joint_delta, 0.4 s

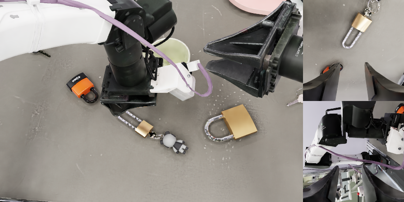R joints 25 50 37 0 -38 78, 205 -72 289, 44 88 -18, -4 -19 -98, 41. L joints -44 106 77 -58 10 48, 234 83 74, -10 -15 -98, -99 4 9, 45. Camera -114 -10 728, 48 5 -88, 8 -100 -1

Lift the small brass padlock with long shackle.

R494516500486477511499 L417493457561535709499
